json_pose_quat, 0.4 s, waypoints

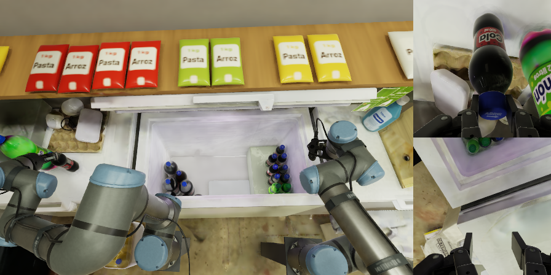R 351 -393 685, -10 -32 -94, 96 -29 0, 46. L 346 786 710, 51 12 -85, -24 97 0, 31. Camera 66 84 1634, 39 5 -92, 5 -100 -3
{"right": {"position": [0.351, -0.393, 0.685], "rotation": [0.100, 0.792, 0.587, -0.134], "gripper": 0.046}, "left": {"position": [0.346, 0.786, 0.710], "rotation": [0.273, -0.119, 0.954, 0.031], "gripper": 0.031}}

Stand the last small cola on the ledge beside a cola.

{"left": {"position": [0.346, 0.787, 0.737], "rotation": [0.274, -0.118, 0.954, 0.034], "gripper": 0.020}}
